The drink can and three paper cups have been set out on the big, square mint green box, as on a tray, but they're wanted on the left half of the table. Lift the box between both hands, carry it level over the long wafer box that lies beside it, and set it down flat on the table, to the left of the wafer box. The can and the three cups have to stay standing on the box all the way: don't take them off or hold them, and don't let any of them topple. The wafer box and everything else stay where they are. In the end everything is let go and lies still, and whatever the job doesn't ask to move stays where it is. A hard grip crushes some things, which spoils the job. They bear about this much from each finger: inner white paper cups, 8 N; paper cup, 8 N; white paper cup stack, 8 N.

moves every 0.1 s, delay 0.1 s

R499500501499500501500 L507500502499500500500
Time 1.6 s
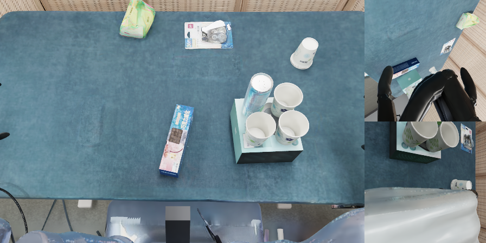C564 R606659329460577549497445584104e615589251 L393653335561563548493444582103e377587257

R498500503498499502500 L513500504498500499500
R496501505497499502500 L523500508497501498500
R496502505496499503500 L528501510497501498500
R495504506496499504500 L533502511496502497500
R496505506496499503500 L534503510495501497500
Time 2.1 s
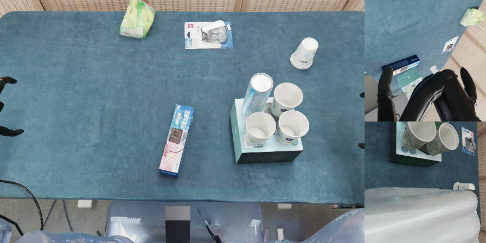C564 R604659330456577545499449586104e615587253 L403653338562564545493447585103e377587260

R495505506495498504500 L536503510495501497500
R495505506495498504500 L536503510496501496500
R496506505496498503500 L536504509496501496500
R496506505496499503500 L536505508495502496500
R497506505495499503500 L537505507495502496500
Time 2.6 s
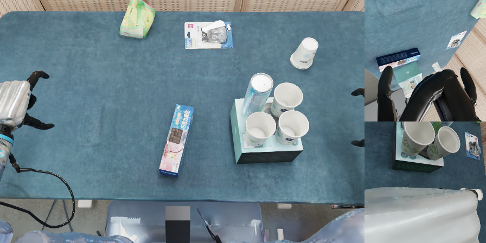C564 R602662333449577538500456590104e615585257 L420655343565565538493455589103e379590266

R496506505495498504500 L537505507496501497500
R497507504495498503500 L538506507496501497500
R498507504495498503500 L537506506495501496500
R497507505496499503500 L537506505495501496500
R497507505496498503500 L537506505496501496500
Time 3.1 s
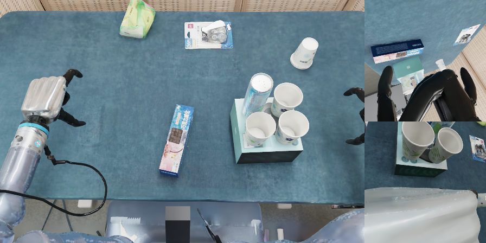C564 R600665335443576530501464593104e614583260 L438658345568566532493463593103e382599275

R497508504495498504500 L537507505496501496500
R498508504495498503500 L537507504496501497500
R497508504496498503500 L537507503495501497500
R497507504496498503500 L537508502495501496500
R497508503495498503500 L537508501496501496500
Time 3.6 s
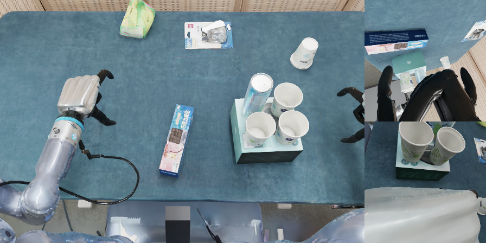C564 R598669337436574523501471596104e614583264 L456662347572565525493471595103e391610284

R497508504495498503500 L536509501496501497500
R498508504496498503500 L536509501495501497500
R497508504496498503500 L536510501495501497500
R498509503495499503500 L535510500496501497500
R497509503495498503500 L535510499496501497500
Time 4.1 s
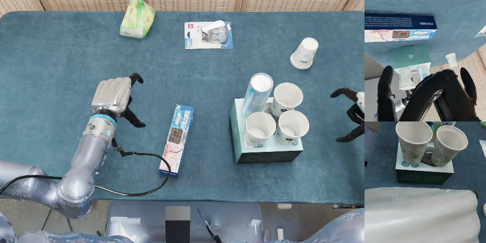C564 R597673339430570515500479598104e613584268 L473667347575563519494479597103e403620291

R497509503495498503500 L535511498495501497500
R498508504496498503500 L536511497495501498500
R498508504496498503500 L535511497495501498500
R498509503496498503500 L536511496496501497500
R497509503495498503500 L535512496496501497500
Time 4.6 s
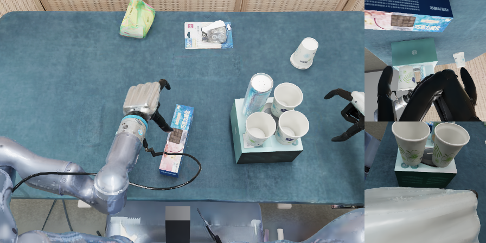C564 R595677341425566508499487599104e611586272 L490673346577562513494487599103e418627296

R498509503495498503500 L536512495495502497500e530503511
R498508503496498503500 L534511495495502498500e528499512
R499508503496498502500 L531510495496502499500
R499507502497498502500 L526509495497501498500
R499506502498499501500 L523508495497501498500
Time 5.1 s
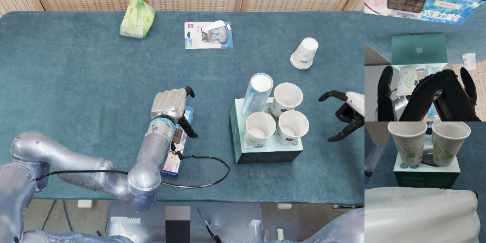C564 R594680342421561501497494600104e610589275 L505679344579560507496494600103e430629299

R498505501498499501500 L518507496497501498500e518492511
R498504502 L516505496e517488514
R499503502499499501500 L510504498
R499503501 L509504499499500500500
R500502501499499500500 L508504498
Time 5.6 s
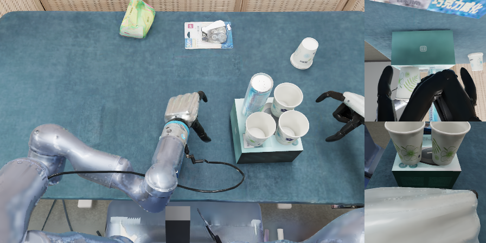C564 R594683343419559499496497600104e609591277 L513682343581558504497497600103e438627302

R499502500498499501500 L508503498e510490509
R499502501 L508503497499501499500e512487512
R499502501 L506502499
R499501500 L503501501
R500501500499499501500 L505502499499500500500
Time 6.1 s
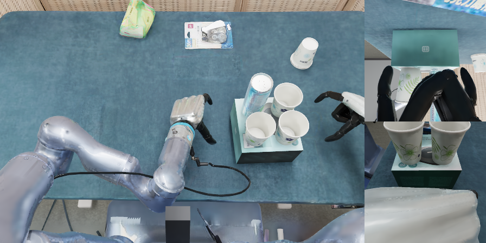C564 R593684343419558497495499600104e608593278 L517683342582558503497499600103e443624304

R500502500 L507503498e510491506
L506502498e510488509
hold
L498500501
hold
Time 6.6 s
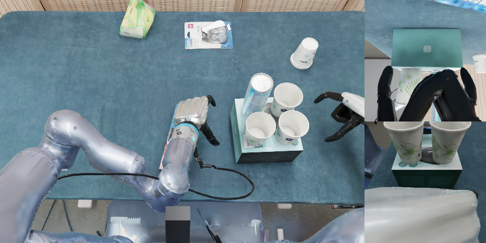C564 R594684343418557496495500600104e608593278 L519684341582557502497500600103e446622306

hold
hold
R495504500 L504504501
R491509500 L509508501
R484513500 L518513499
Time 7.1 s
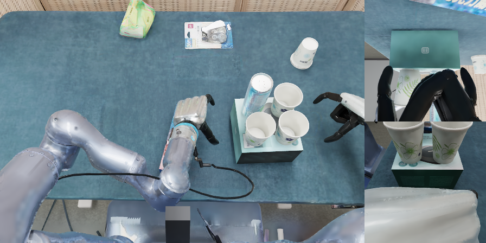C564 R593685343419558495494500600104e608594278 L519685342582558503496500600103e446622306

R480515500 L523515498e525497498
R477514499 L524514498e528494499
R477512499 L523513498
R480507500 L520510498
R483504500 L518506497
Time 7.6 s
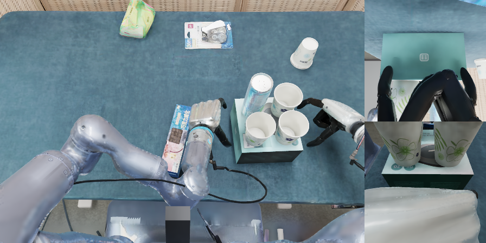C564 R583692343419558495494500600104e607598279 L529691343581558503496499600103e458621303

R487501500 L514502497e517490501
R487501500 L512501497499502500500
R488499500500500502500 L509500497500503499500
R487498499500498502500 L508497498
R485498499500497503500 L510496497500503498500e509489503
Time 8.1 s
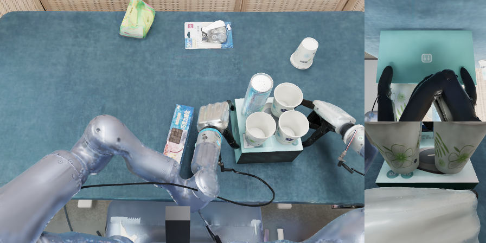C564 R579693343419558496495500600104e607598279 L533693342582558502497500600103e464619303

R482497498500497503500 L513495497501503497500e511487504
R481495499500497503500 L514493497501504497500
R480493500501497504500 L515491498501504497500
R480489500501497504500 L515487498501504496500
R481485500501497504500 L516484498501504496500e508486505
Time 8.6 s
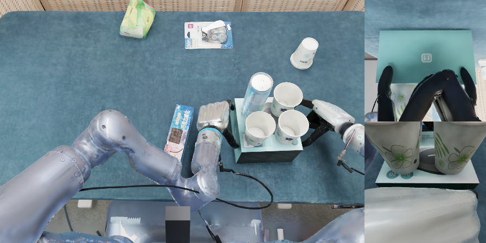C564 R578693343419558495495501600104e607597280 L533692342582558502497500600103e466616304

R481484500501497504500 L516483498501503496500e510484505
R480486500502497504500 L515483497502503497500
R479490500501497505500 L514487497501504497500
R480492500501497505500 L515490497501504496500
R481494500501497504500 L516492497501504496500
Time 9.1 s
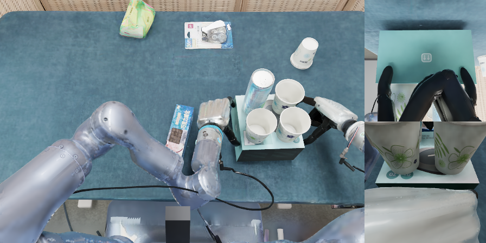C564 R578689343419558496495501600104e607593279 L533689343582558503497499600103e468611305

R481494499501496504500 L516493496501504496500
R481494499501497504500 L516493496501504496500
R481494499502497504500 L516493496501503496500
R481494499502497504500 L516493496501503496500
R481494499501497504500 L516492496500504496500
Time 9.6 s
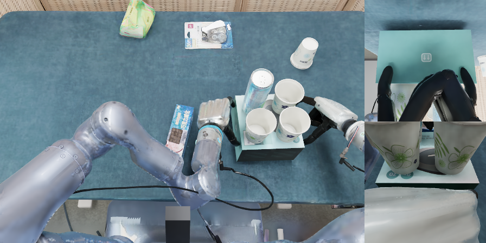C564 R578689343419558496495501600104e607593280 L533689343582558503497499600103e468611305

R481494500501497504500 L516491497500504496500
R481494500501497504500 L516492497501503496500
R480494500501496504500 L515493496501503496500
R480490500502496504500 L515488496500503496500
R480485500502497504500 L514483496500504495500
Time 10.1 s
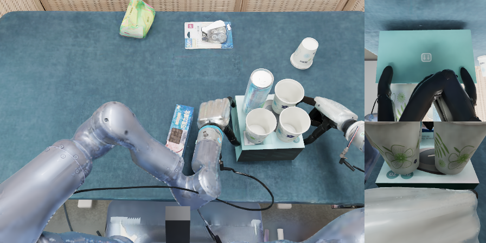C564 R578689343419558495495501600104e607592280 L533689342581558503497499600103e468611306

R477478500502497504500 L511476496500504495500
R474473501501497505500 L508472497501503495500e498481510
R467471502502497504500 L500470498501503496500e494478512
R461471502502497504500 L494470498501503496500
R454473501501497505500 L489475498501503496500
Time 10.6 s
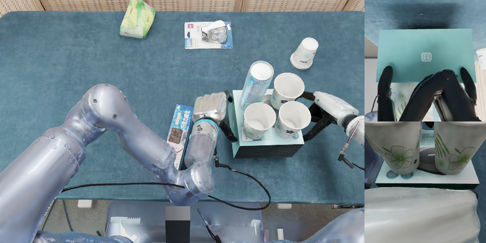C564 R574681343419559495495500600104e608585279 L529680342582557502497500600103e465604310

R451476501501497504500 L485478498501503496500
R448480501502497505500 L484481499501503496500
R448482501502497505500 L484483499501503495500
R447484500501497505500 L483486498501504495500
R446485499501497505500 L483487499501504495500
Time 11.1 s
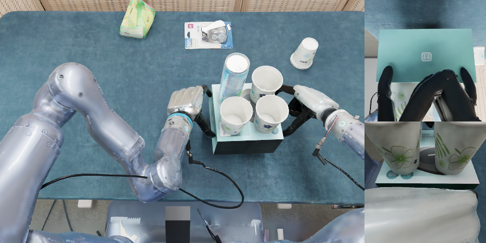C564 R559675343420559495494500600104e607580282 L514674343582557503497500600103e453598315

R446486499501497505500 L483488499501504495500
R446488498501496505500 L484489498501503495500
R445488498501496505500 L484490498501503496500
R445489497501496505500 L484491497501504495500
R445489497501496505500 L484491497501504495500
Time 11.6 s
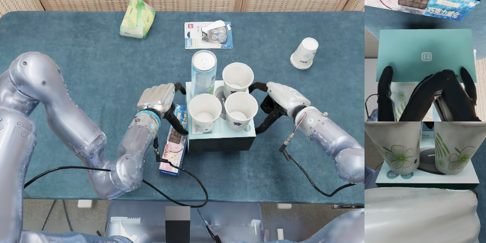C564 R542673344419559496495499600104e602583289 L497672344582557503497499600103e439594317

R446490496500496505500 L485492497500504495500
R446490496500496505500 L486492497500504495500
R446490495501496505500 L486492497501505495500
R445490495501496505500 L486493496501505495500
R445490495501496505500 L486493496500505496500
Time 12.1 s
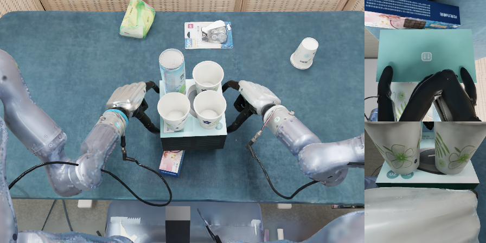C564 R524673345419559496495499600104e593588298 L480672345582557503497499600103e425590316

R446489495501496505500 L486493496500505496500
R446488495501496505500 L487492496500504495500e470491488
R446488495501495505500 L487493496500504495500e470492486
R446488495501495505500 L487493496501505495500
R446489495501496505500 L487493497501505495500
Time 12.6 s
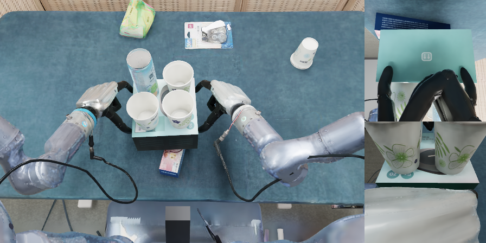C564 R509673345419558496495499600104e582594305 L464672345582557503497500600103e412585311

R446489495501496505500 L487494497501505496500
R447490495501496505500 L487495497501505496500
R448490495501496505500 L487495497501505496500
R448492494500496505500 L487497497500506497500
R448493494500496505500 L487499498500506497500
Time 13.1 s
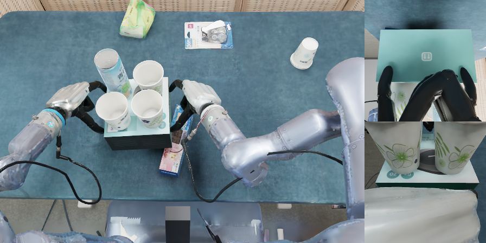C564 R492673346419558497495499600104e567600310 L447673345582557503496499600103e401579304

R449496494501496504500 L488501498501505497500
R449497494501496504500 L488503497501505497500
R450501493500496504500 L488506497500505496500
R452503493500496504500 L489509498500505496500
R456507493500496504500 L493513497501505497500
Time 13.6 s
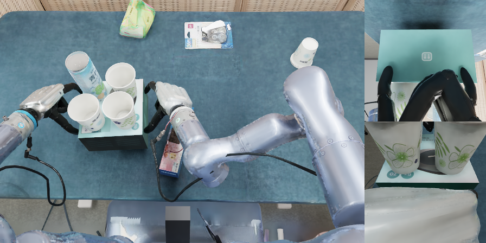C564 R473677347419558497495499600104e551606310 L429677346582557503497500600103e395578298

R460510493500496504500 L497515497501504497500
R467511492500496504500 L503515497500504497500
R472510493500496504500 L508514498500505496500
R476508493501496503500e482504495 L512512499501504496500
R479506492501496503500e483501496 L515511497501504497500
